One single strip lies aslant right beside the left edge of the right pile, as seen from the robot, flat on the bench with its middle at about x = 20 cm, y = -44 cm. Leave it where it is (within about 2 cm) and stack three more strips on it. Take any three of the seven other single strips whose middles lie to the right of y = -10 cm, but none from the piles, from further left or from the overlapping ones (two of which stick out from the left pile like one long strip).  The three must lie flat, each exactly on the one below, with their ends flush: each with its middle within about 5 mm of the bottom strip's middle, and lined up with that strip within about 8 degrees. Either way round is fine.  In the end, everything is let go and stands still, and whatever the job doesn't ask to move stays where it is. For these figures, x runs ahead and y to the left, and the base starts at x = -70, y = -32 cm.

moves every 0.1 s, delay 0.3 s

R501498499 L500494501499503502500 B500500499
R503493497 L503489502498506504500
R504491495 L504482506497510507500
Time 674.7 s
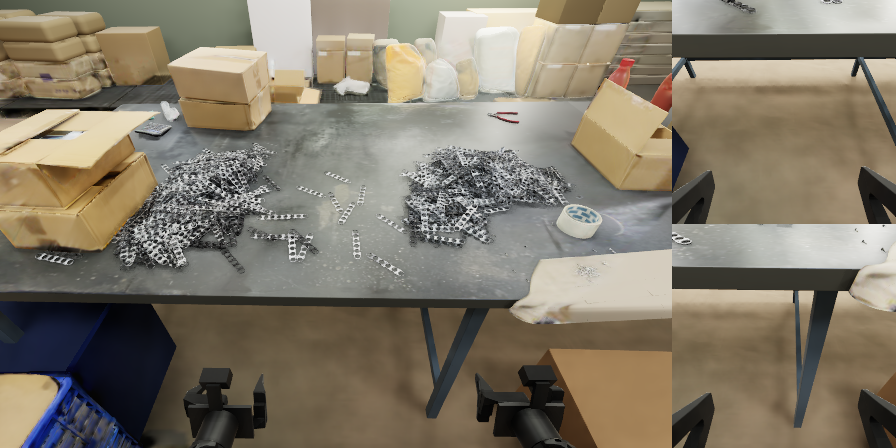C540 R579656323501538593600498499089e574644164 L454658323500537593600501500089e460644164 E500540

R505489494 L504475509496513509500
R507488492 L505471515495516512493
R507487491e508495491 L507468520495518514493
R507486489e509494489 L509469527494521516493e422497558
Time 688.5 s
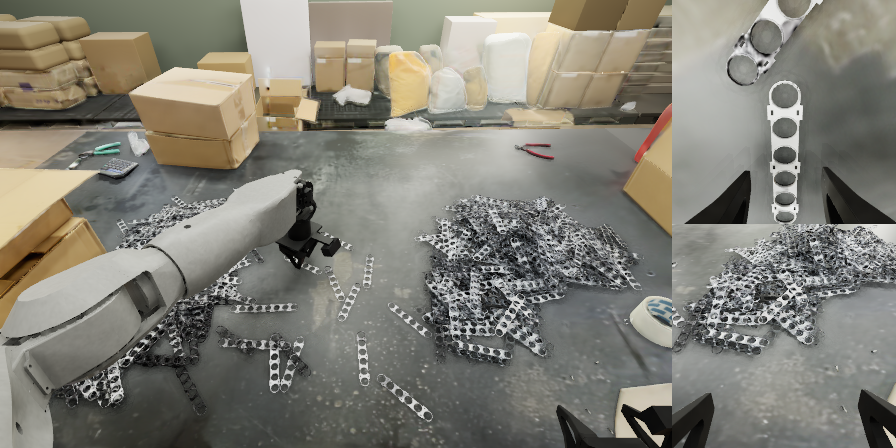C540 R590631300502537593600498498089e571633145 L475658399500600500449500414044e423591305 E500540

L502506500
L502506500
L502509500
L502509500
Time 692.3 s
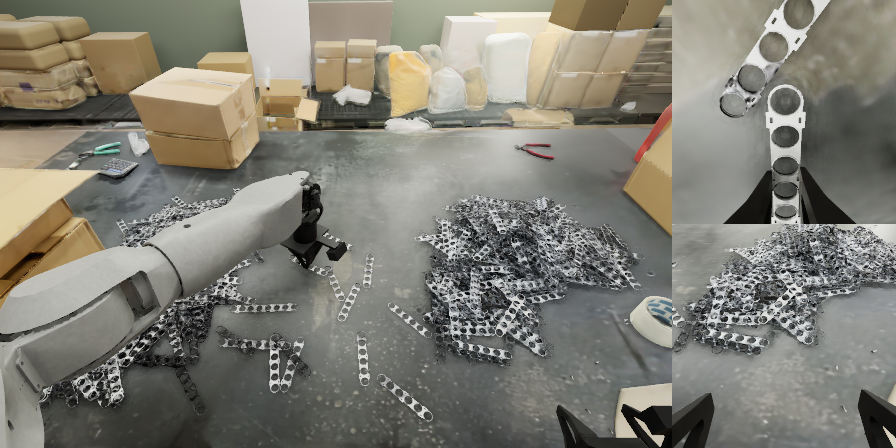C540 R590631300502537593600498498089e571633145 L483655392499600499444499417017e421589305 E500540

L547490460501507499500
L550490461501507499500
L550494459501508500500
L552497461501508499500
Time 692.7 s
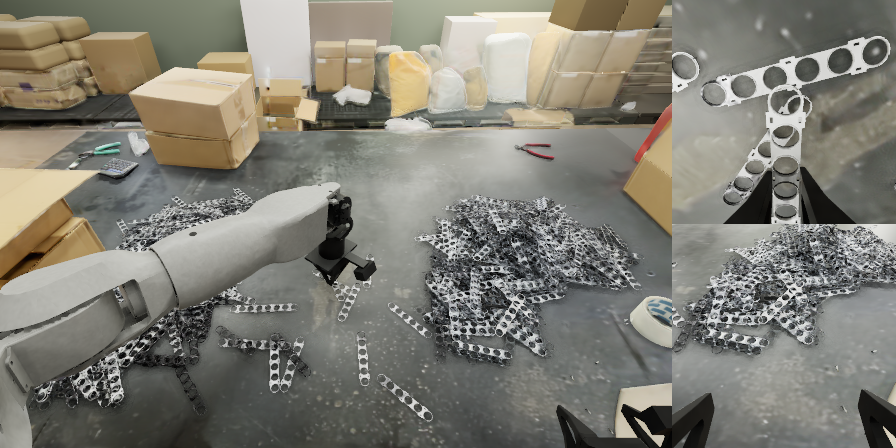C540 R590631300502537593600498498089e571633145 L499652376500600499437499423017e420588305 E500540

L551500462500508499500
L544503469500506499500e520497509
L539505473501505500500e520496509
L531504484501504500500
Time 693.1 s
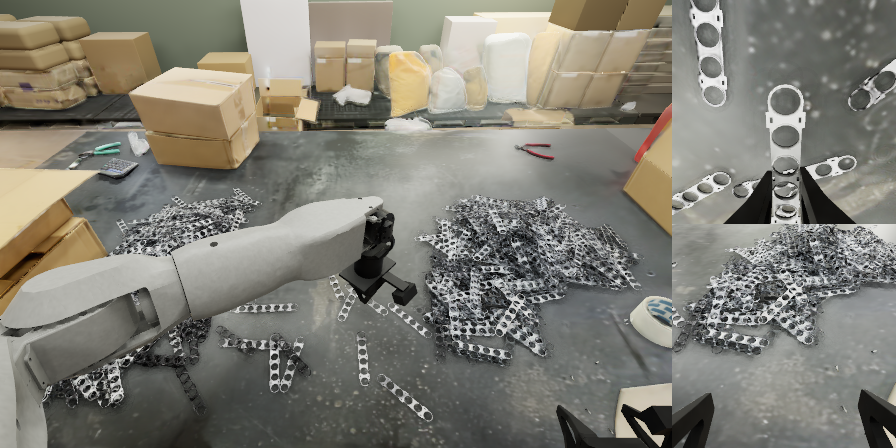C540 R590631300502537593600498498089e571633145 L516650362500600500430500429017e423589306 E500540

L526499496502503499500
L515499501
L506499503
L501497504
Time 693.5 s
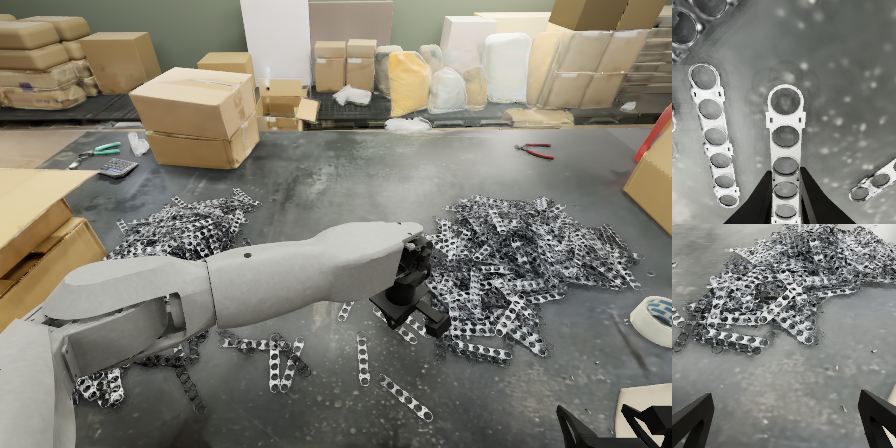C540 R590631300502537593600498498089e571633145 L530655351499600498425498434017e431590308 E500540

L500497504
L500497504
L500499502
hold
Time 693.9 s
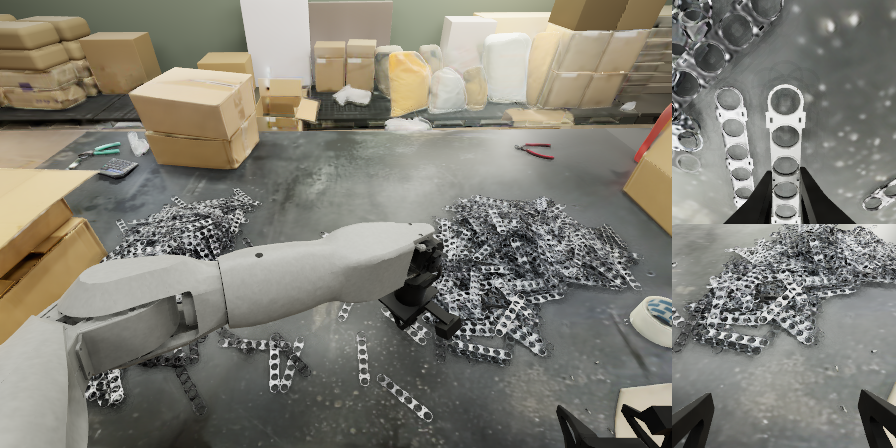C540 R590631300502537593600498498089e571633145 L532655351499600499425499434017e434590309 E500540

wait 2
L504501505
L508503509
L512506513
L517507513500500499500
L515510509
L510513505
L505510501
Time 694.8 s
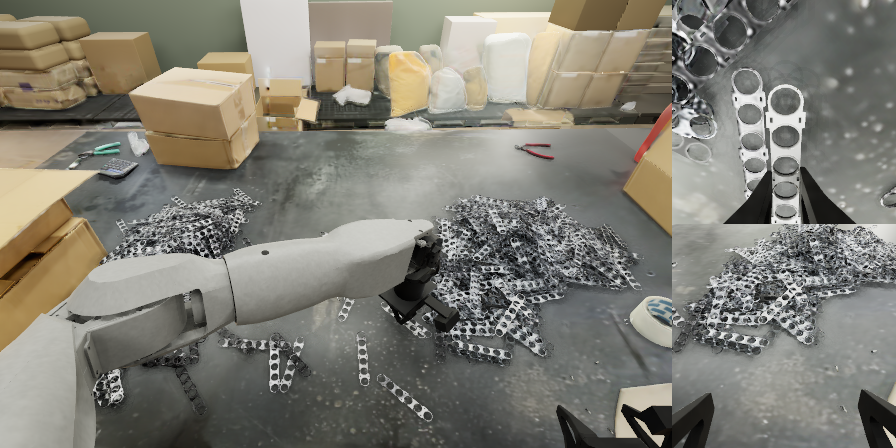C540 R590631300502537593600498498089e571633145 L534656356499600500426500433017e437590309 E500540

L502506498
L501504498
L501503498
L501503498
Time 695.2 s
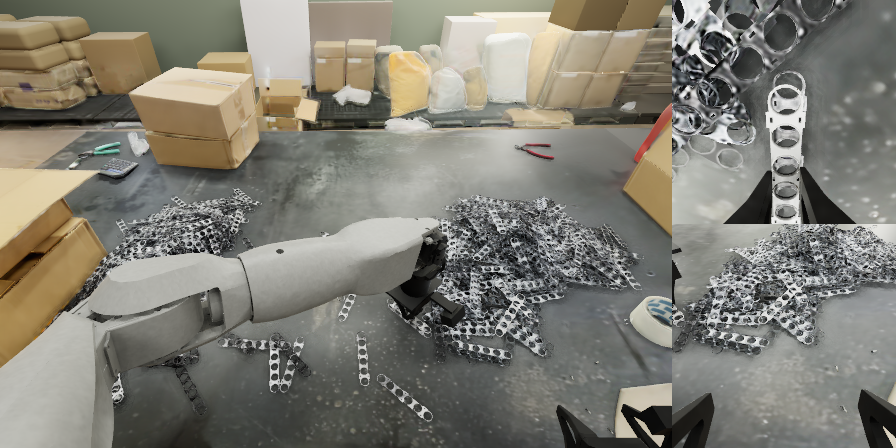C540 R590631300502537593600498498089e571633145 L537658359500600500426500432017e441591310 E500540

L501503498
L501503498
L501503499
L501502499
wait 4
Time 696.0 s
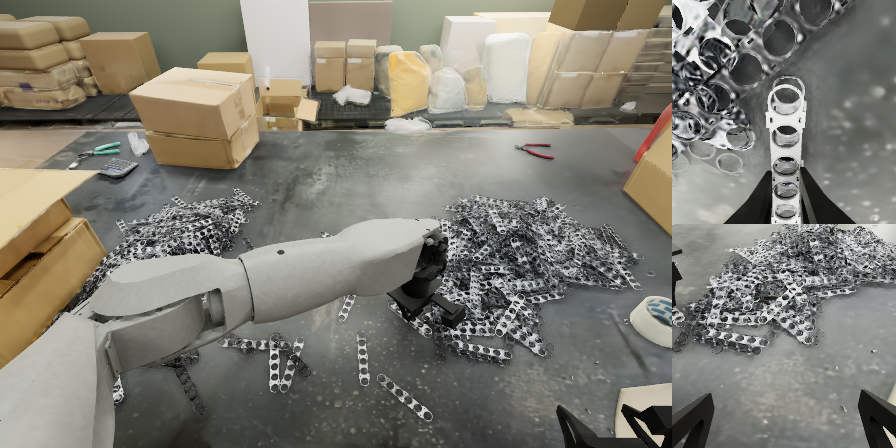C540 R590631300502537593600498498089e571633145 L537658358500600500426500433017e441591310 E500540

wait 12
L500502499
L500502498500499500500
L500502498
L500502497
L500501498
hold
hold
hold
hold
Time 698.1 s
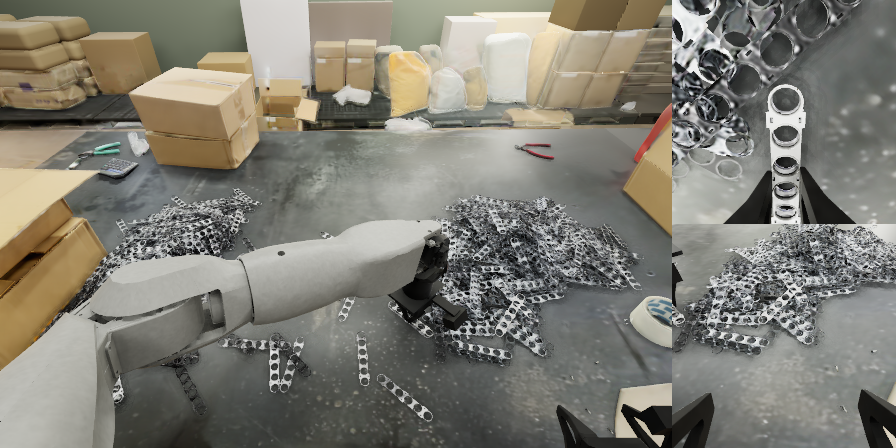C540 R590631300502537593600498498089e571633145 L538658357501600500426500433017e441592309 E500540

hold
hold
hold
hold
hold
hold
hold
L500502501
L500502500
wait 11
L500502500500500500514
L500502500500500500513
L500502500500500500508
hold
